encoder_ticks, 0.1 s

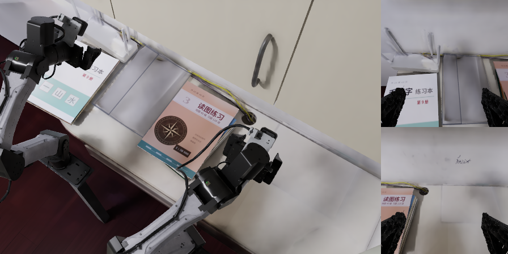R joints -19 52 65 -47 -17 -12, 280 -291 304, 84 2 -54, 3 -100 0, 94. L joints 19 52 64 -48 15 10, 276 302 293, 82 2 -58, 2 -100 0, 94. Camera -168 -391 1266, 37 26 -89, 58 -82 0
1836,2641,2790,1509,1856,1914,94,2266,2643,2780,1499,2213,2165,94

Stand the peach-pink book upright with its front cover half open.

1861,2646,2767,1541,1870,1970,86,2231,2675,2803,1475,2194,2136,83
